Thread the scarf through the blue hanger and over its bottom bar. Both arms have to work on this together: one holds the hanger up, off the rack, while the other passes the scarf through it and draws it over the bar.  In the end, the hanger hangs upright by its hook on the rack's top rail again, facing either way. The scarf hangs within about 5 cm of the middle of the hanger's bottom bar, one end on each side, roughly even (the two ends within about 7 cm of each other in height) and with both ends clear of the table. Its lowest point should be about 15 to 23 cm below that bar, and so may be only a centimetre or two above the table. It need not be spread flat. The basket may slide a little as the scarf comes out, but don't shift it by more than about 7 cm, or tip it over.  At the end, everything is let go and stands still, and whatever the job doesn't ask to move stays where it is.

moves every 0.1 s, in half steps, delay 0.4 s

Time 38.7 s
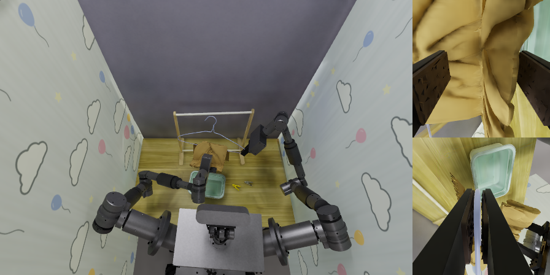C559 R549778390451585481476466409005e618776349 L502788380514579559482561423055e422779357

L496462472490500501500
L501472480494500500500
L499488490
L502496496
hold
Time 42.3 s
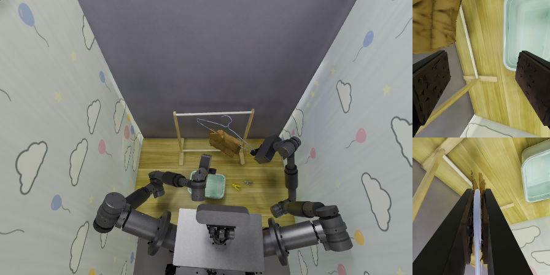C559 R563783394458586527445499416005e606793326 L500777370512586550480551416055e434776356

R513514549
R506528534
R501536520
R495536512
R492538507
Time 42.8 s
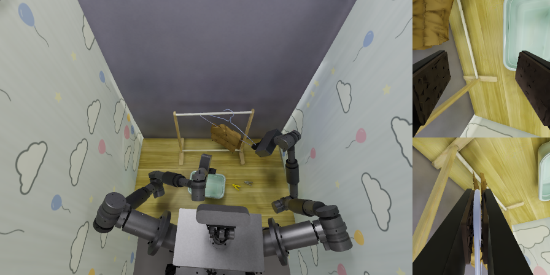C559 R566785405458586529444500417005e608791329 L500777370512586550480551416055e434776356

R492532505
R490526505
R492520505
R496514502
R498506500
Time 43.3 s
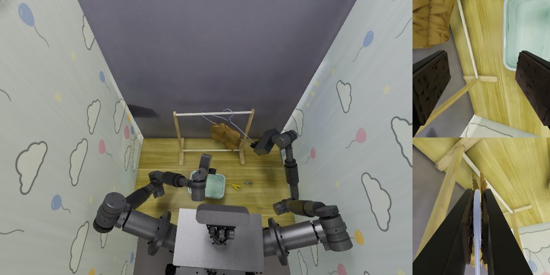C559 R566794410458586529444501417005e610793327 L500777370512586550480551416055e434776356

hold
hold
hold
hold
hold
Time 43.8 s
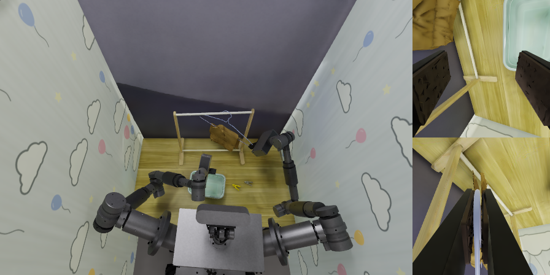C559 R565797411458586529444501417005e610794325 L500777370512586550480551416055e434776356

hold
R500500500502500502540
R500500500502500502540
R502500500500500500536
R500500500500500500513
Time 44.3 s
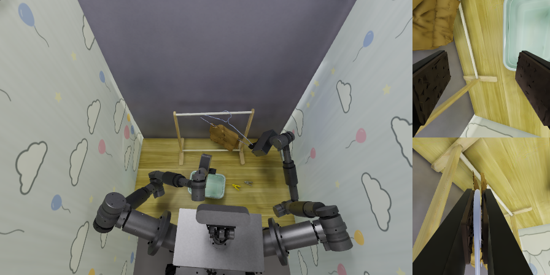C559 R565797411458586529444501417005e610794325 L500777370512586550480551416055e434776356

hold
hold
hold
hold
hold
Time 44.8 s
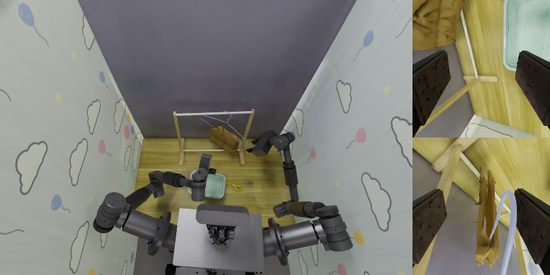C559 R565797411457585530444501417055e610794324 L500777370512586550480551416055e434776356

R500498500
R504490498
R508482495
R515464491
R519450489
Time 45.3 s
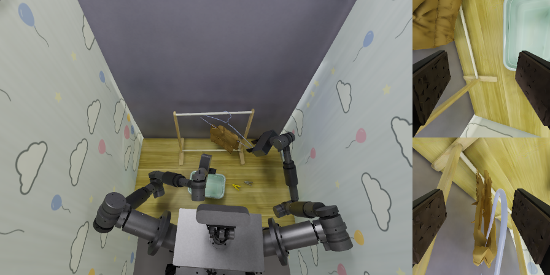C559 R565797411457585530444501417055e610794325 L500777370512586550480551416055e434776356

R519446489
R521446489
R515460491
R510474495
R504488498
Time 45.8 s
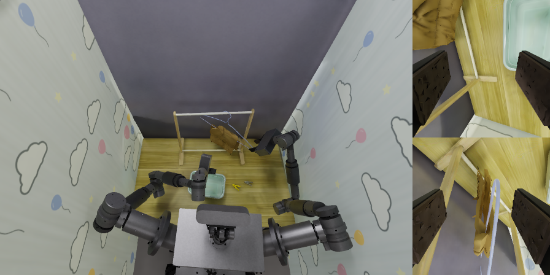C559 R568789408457586529444501417055e610792328 L500777370512586550480551416055e434776356

R502496500
hold
hold
hold
hold
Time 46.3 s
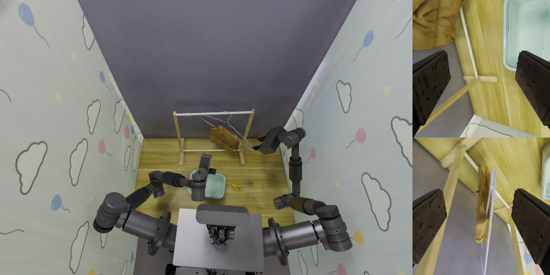C559 R571782407457586530444501417055e610789332 L500777370512586550480551416055e434776356

hold
hold
hold
hold
hold
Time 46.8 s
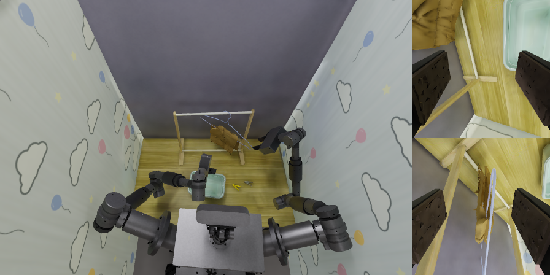C559 R571782407457586530444501417055e610789332 L500777370512586550480551416055e434776356

hold
hold
hold
hold
hold
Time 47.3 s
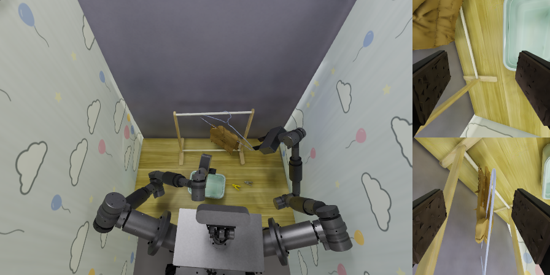C559 R571782407457586530444501417055e610789332 L500777370512586550480551416055e434776356

hold
hold
hold
hold
hold
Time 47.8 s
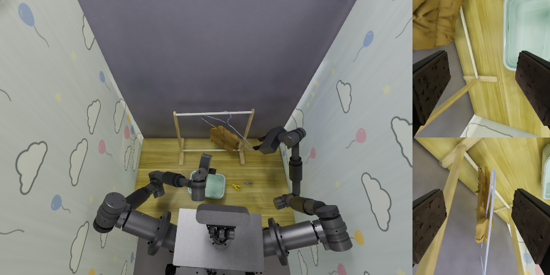C559 R571782407457586530444501417055e610789332 L500777370512586550480551416055e434776356

done
